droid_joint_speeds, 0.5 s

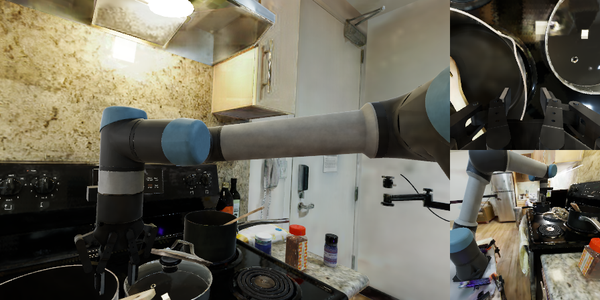R joints -147 -60 66 -96 -90 33, 513 496 98, 0 0 -100, 0 -100 0, 40. Camera 75 600 332, 80 -60 1, -60 -80 5

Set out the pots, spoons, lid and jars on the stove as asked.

[-0.30, -0.40, 0.35, -0.11, -0.01, -0.59, 0.35]
